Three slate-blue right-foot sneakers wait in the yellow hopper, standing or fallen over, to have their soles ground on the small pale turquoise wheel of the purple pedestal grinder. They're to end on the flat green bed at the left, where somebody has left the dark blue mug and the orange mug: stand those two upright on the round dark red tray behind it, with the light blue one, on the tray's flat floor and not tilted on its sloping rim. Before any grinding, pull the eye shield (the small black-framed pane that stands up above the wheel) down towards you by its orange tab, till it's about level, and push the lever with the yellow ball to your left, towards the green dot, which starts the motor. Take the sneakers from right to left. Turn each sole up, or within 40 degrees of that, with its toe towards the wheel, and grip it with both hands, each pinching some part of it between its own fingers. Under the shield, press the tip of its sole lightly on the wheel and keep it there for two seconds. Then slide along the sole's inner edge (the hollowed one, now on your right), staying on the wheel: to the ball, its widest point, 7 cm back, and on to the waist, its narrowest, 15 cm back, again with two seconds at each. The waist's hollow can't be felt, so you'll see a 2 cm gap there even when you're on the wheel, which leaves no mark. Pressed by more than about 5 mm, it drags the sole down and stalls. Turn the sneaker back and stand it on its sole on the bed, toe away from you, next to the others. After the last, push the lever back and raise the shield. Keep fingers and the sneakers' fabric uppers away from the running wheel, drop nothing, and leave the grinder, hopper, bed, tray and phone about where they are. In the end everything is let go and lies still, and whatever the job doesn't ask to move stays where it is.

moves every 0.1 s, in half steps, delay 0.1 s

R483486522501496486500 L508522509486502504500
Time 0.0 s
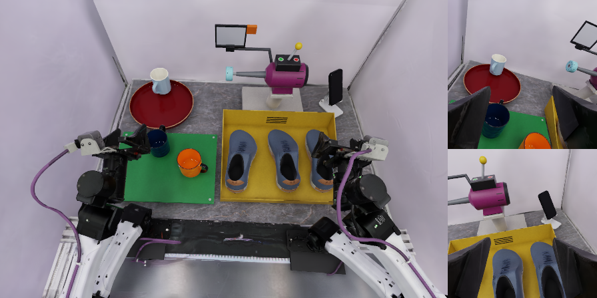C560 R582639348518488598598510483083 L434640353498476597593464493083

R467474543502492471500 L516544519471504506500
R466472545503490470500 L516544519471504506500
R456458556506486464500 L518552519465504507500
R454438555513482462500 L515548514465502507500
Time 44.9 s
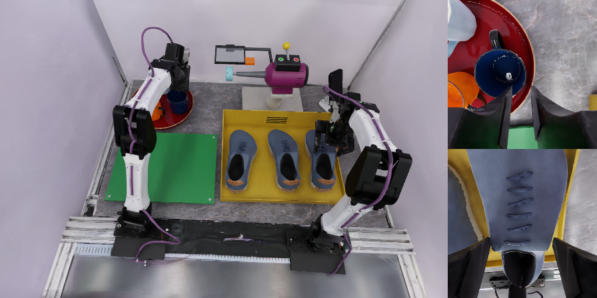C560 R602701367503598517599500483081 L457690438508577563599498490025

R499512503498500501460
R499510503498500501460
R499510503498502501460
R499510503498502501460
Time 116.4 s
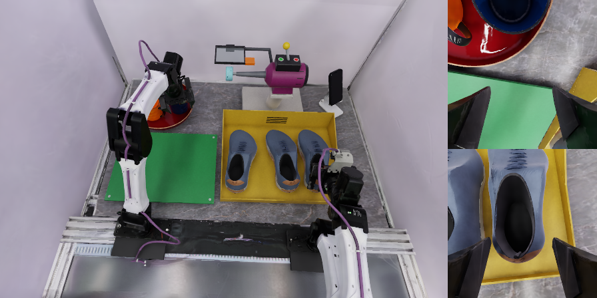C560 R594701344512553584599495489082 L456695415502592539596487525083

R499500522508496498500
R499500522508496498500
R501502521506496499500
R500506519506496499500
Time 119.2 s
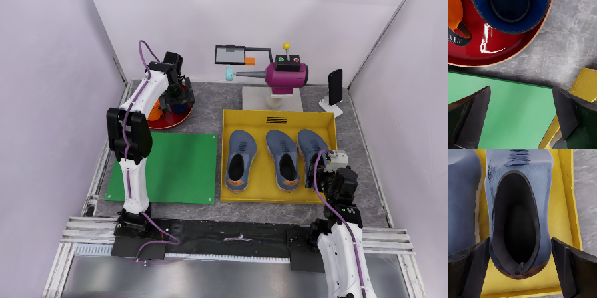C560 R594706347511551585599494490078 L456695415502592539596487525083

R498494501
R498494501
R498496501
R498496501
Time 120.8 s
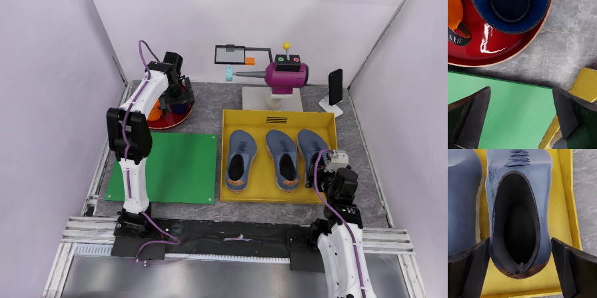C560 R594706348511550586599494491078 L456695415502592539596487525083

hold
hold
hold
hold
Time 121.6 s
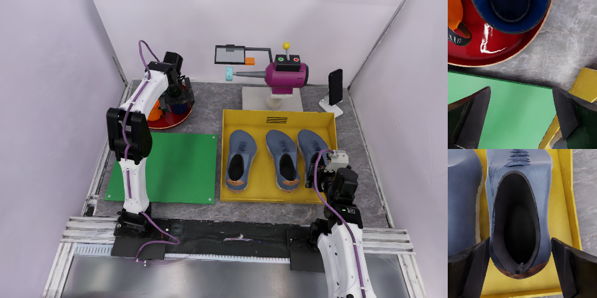C560 R594706348511550586599494491078 L456695415502592539596487525083

hold
hold
hold
hold
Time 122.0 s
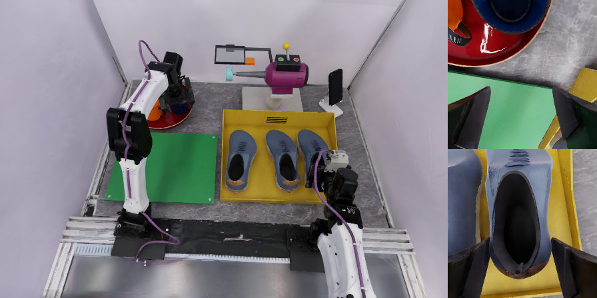C560 R594706348511550586599494491078 L456695415502592539596487525083

hold
hold
hold
hold
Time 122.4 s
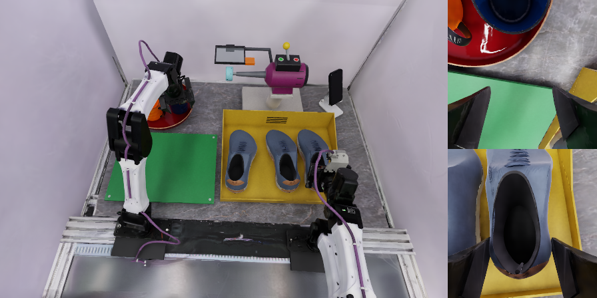C560 R594706348511550586599494491078 L456695415502592539596487525083

hold
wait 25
R501492502488500500490
R501482506476500503490
R502468508464500503490
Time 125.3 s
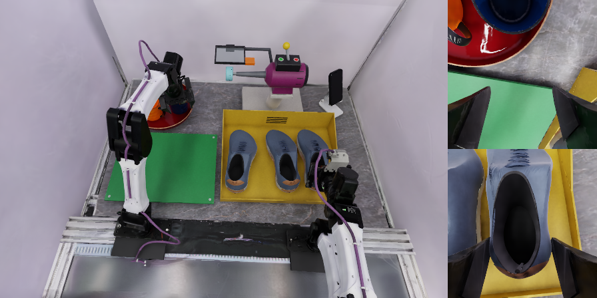C560 R594705348511551585599494491077 L456695415502592539596487525083

R502464508460500503490
R502460503456500500490
R502454499453502500490
R502446496451502499490
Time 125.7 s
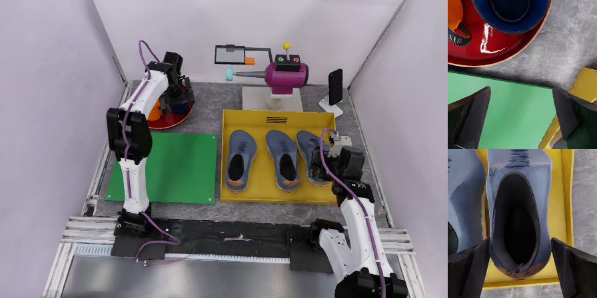C560 R594697352508567574600496493077 L456695415502592539596487525083

R505442492449502500490
R506444487449502500490
R507440480451502499490
R506436478452502498490
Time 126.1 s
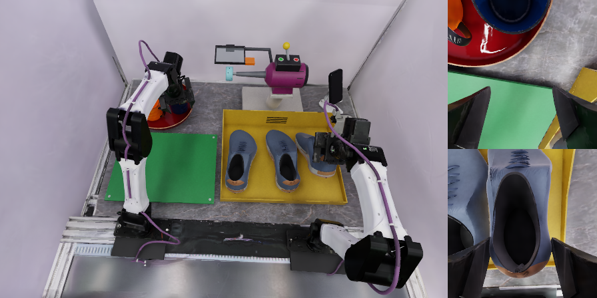C560 R594686356505581558600497494077 L456695415502592539596487525083

R507434477456502496490
R506432475457502495490
R507432473460502496490
R509430472465502495490
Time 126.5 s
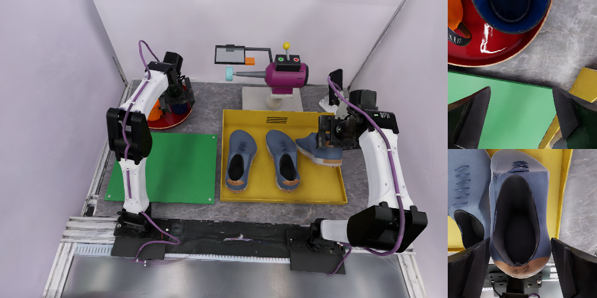C560 R593674359503590544600499495077 L456695415502592539596487525083

R508428470469502495490
R509452464475502494490
R508476458482502492490
R507500454483502491490
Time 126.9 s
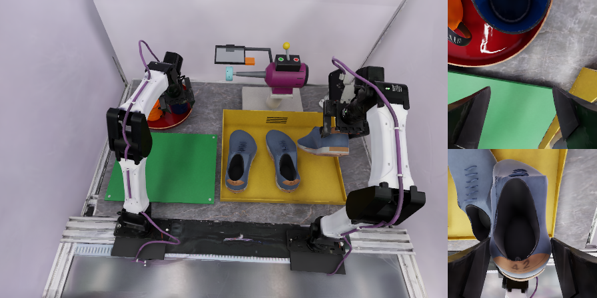C560 R593663362502593536600500495077 L456695415502592539596487525083

R508504458483500491490
R508502467488500491490
R510500473490500492490
R510500478493500492490
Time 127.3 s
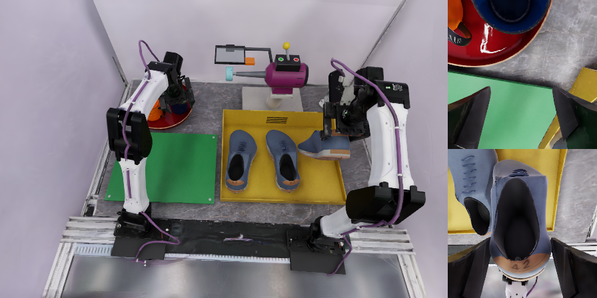C560 R593663358502595532600499495077 L456695415502592539596487525083

R507498484496500493490
R506498490
R501498495
R500496496
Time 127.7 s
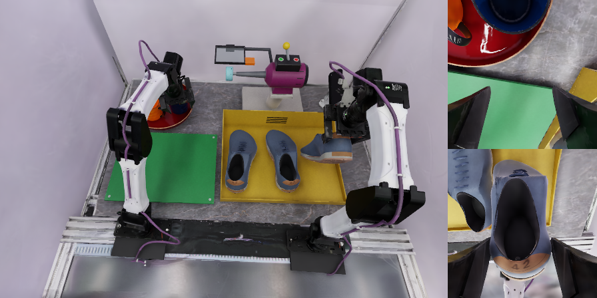C560 R594663356506596529600496494077 L456695415502592539596487525083

R499496498
R499498498
hold
hold
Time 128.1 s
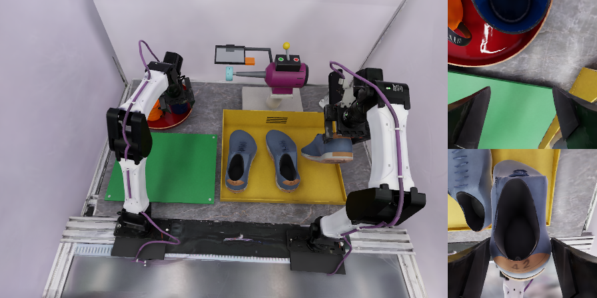C560 R594663356506595529600495494077 L456695415502592539596487525083

hold
hold
hold
hold
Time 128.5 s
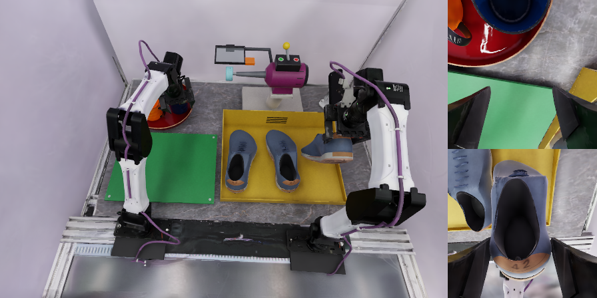C560 R594663356506595529600495494077 L456695415502592539596487525083

hold
hold
hold
hold
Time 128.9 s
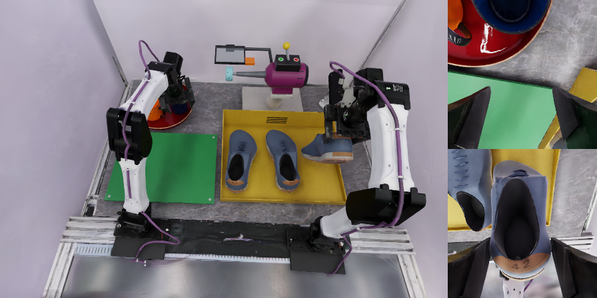C560 R594663356506595529600495495077 L456695415502592539596487525083

hold
hold
hold
hold
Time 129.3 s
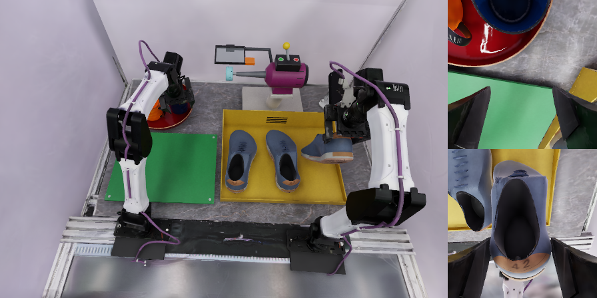C560 R594663356506595529600495495077 L456695415502592539596487525083

hold
hold
hold
hold
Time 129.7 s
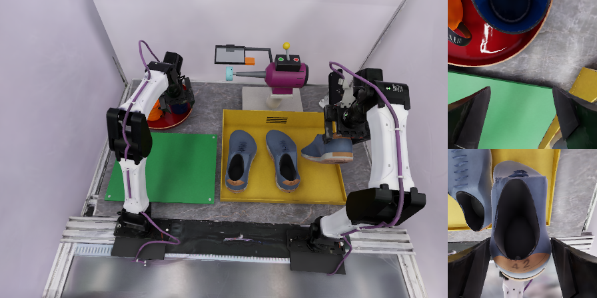C560 R594663356506595529600495495077 L456695415502592539596487525083

hold
hold
hold
hold
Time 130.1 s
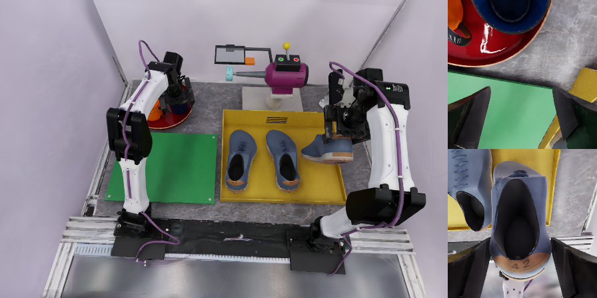C560 R594663356506596529600495495077 L456695415502592539596487525083

hold
hold
hold
hold
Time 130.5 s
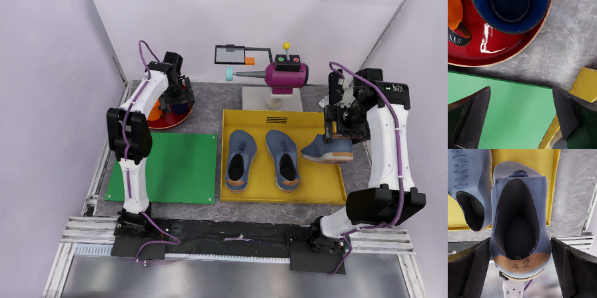C560 R594663356506596529600495495077 L456695415502592539596487525083

hold
hold
hold
hold
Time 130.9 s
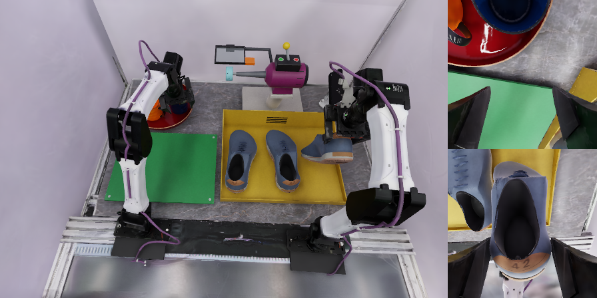C560 R594663356506595529600495495077 L456695415502592539596487525083

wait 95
R498496508498488489490 L504502491496498498500
R494494517497478479490 L507504480494498497500
R490490527495466468490 L509504472488498495500
R493482532495462464490 L510506462485496495500
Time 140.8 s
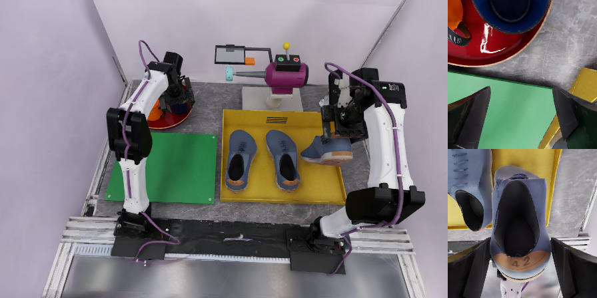C560 R593664357508596528600492501076 L456695414502592539596487525083

R498472532497460460490 L512506453483496494500
R501466530500460456490 L514506452483496494500
R497462527501460455490 L513506448480494493500
R495458526501460455490 L514502445482494492500
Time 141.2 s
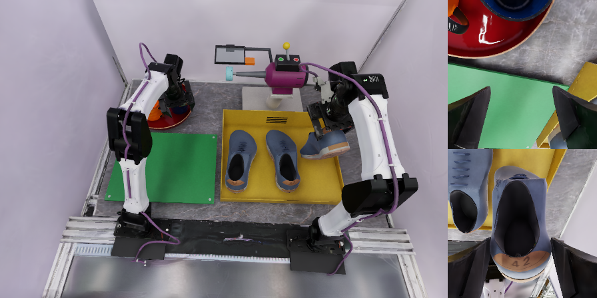C560 R589662363515594529595478521076 L457696411503594533595487528083

R490454527504458456490 L516500441480494493500
R488448526506458455490 L519500438479494492500
R481444523511456459490 L520494435479492492500
R476436521513456462490 L521494429476492491500
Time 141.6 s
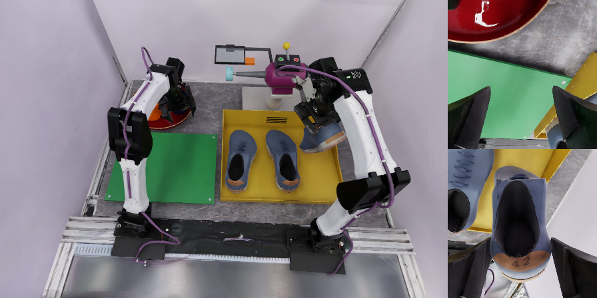C560 R583658368522591535584464541076 L459698405505597524594487532083

R470432516516454468490 L522494424473490490500
R465428511519454473490 L525494420471490490500
R462432502519452477490 L526494415468490489500
R457432495521450481490 L528494409465490488500
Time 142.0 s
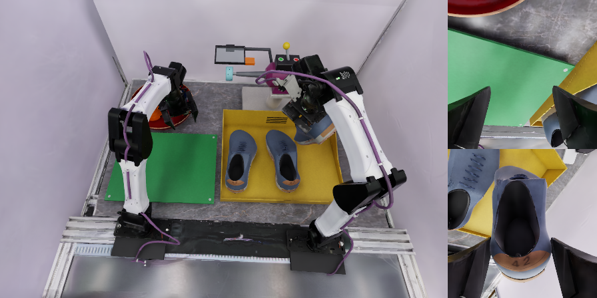C560 R575652370520587545568455558076 L461699397508599515592488536083

R454430485522450482490 L527492408465490488500
R448426479524450486490 L527490408465490488500
R443428471525450487490 L527488412466490490500
R440432470523450488490 L526486415469490491500
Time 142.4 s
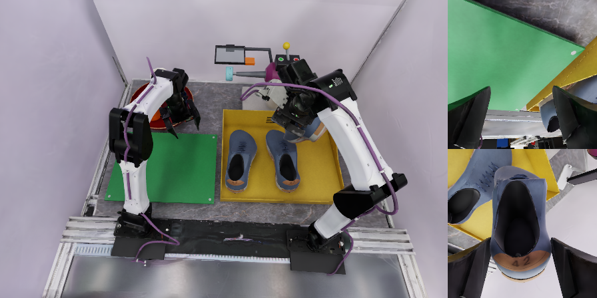C560 R564648367511585551547451573076 L465701387512599501590489542083

R439438464522450489490 L525486420469490491500
R442442460520452491490 L521486422470490492500
R464448470519466493490 L517484439475492494500
R465448465520468495490 L514484441475492494500
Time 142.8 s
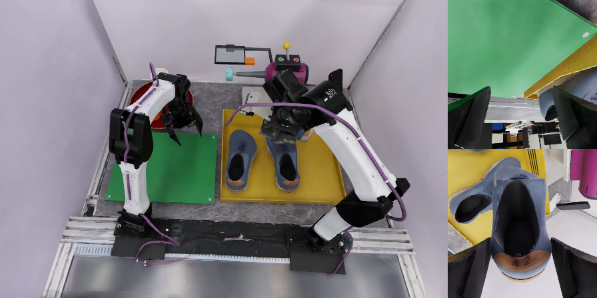C560 R551644361498584555525447581076 L468701379515598490588491546083

R465448460519468496490 L514484441475492494500
R470452462518472499490 L511486444478494494500
R464452454518468499490 L513486443476494495500
R464452451518468503490 L515484442476494495500
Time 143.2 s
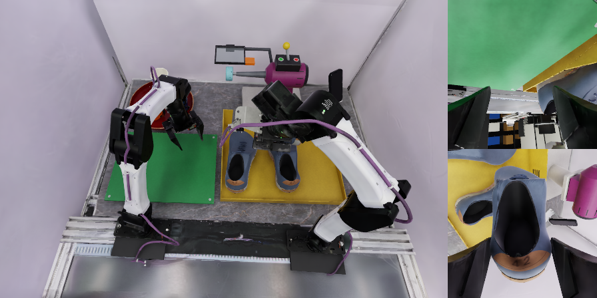C560 R542642355489583555509446584076 L470701375518597483587493549083

R472456456515470502490 L514482445478494494500
R467458448515468505490 L513484443476492495500
R466462446513468506490 L515482442476492495500
R468466449513470506490 L512482446476492495500
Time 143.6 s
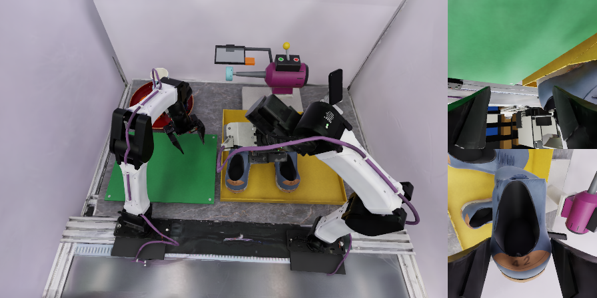C560 R535640347479582554495444583076 L471701371520595477586494551083

R462472444511466507490 L515480442474494495500
R461480442509466507490 L515480440474494495500
R464484447507470508490 L514480441474494495500
R455496443504468507490 L516480433472492496500
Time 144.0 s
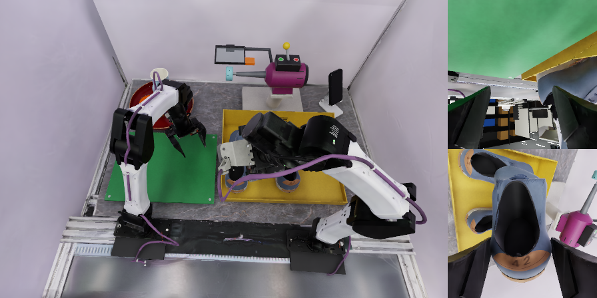C560 R528638337468581550481443580076 L473701367522593471585496553083

R450504443503468505490 L518478432469492495500
R450506446503468505490 L518476432469492495500
R444514449502468503490 L520474428469492495500
R441522456504470502490 L520472423466492494500
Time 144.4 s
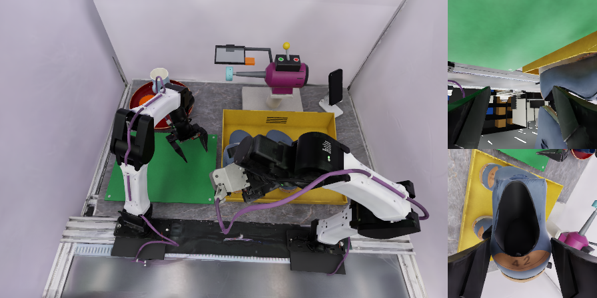C560 R521642326462583541466447577076 L475701361524590464583499555083

R443528459504472500490 L520470423466492494500
R453518472504480502490 L515470435472494496500
R457516482504484502490 L514470441475494496500
R459516489505488501490 L511470444476494498500
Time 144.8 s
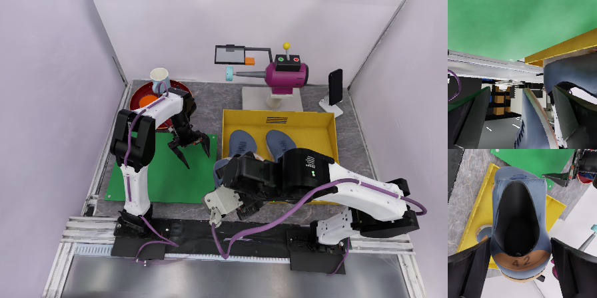C560 R515647319460585534454450573076 L478701355527586456583503556083

R462524490506488499490 L510470446476494498500
R463524489507488496490 L509470448476494498500
R468518493506490499490 L506472452478494499500
R470510497505492501490 L504472456479494501500
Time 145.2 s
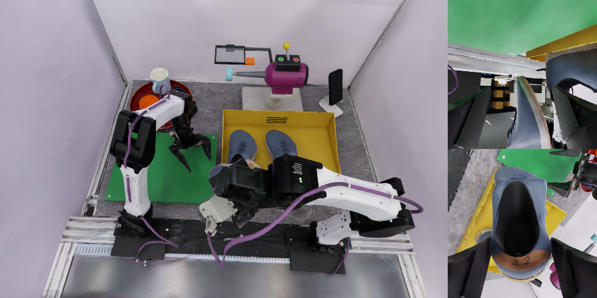C560 R512652316462587531448452571076 L479700351528583452582504557083

R474508499505492501490 L503472459481496500500
R476508498505492501490 L503472459481496500500
R475510496507492500490 L503474459481496500500
R476510495506492499490 L502474457479496501500
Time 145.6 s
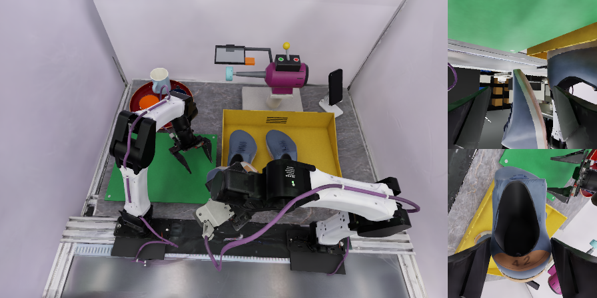C560 R510654315462587530446453569076 L480699349529582451582505557083

R478506499505494501490 L503474461481496500500
R481500504505496501490 L502476464482496501500
R485496506506498503490 L500476468484496500500
R488494507506498503490 L501476469485496502500
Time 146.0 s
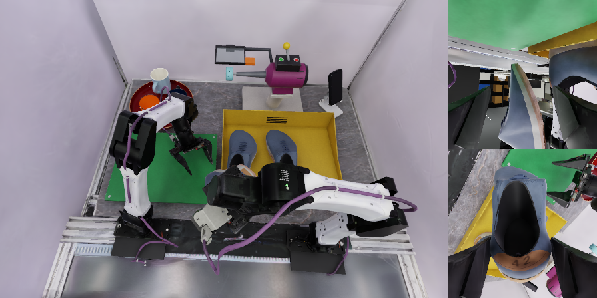C560 R508656314463588529444454568076 L480699348530581449582506557083

R488494507506498503490 L499476470485496502500
R488494507506498503490 L499476470485496502500
R490494506505498504490 L498478473487498501500
R492494507505498504490 L499484479489498502500
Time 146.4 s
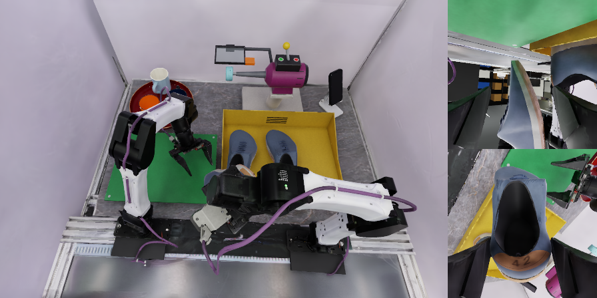C560 R508656314462588529443453568076 L480698346530580447581508558083

R496494505 L500490488494500501500
R499496505 L500498496
R503498505
R505498504
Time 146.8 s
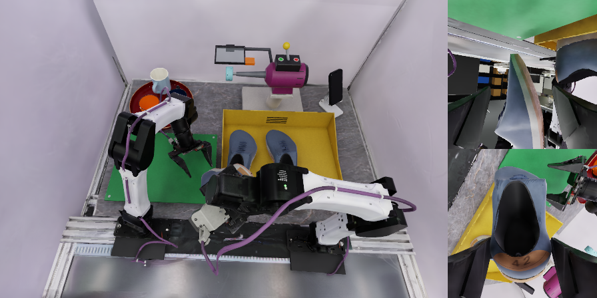C560 R506655314460587529443452567076 L480696344530578444581510558083

R505498504 L499502503
R504496502 L499502503
R505496501 L499502503
R504498500 L499502503
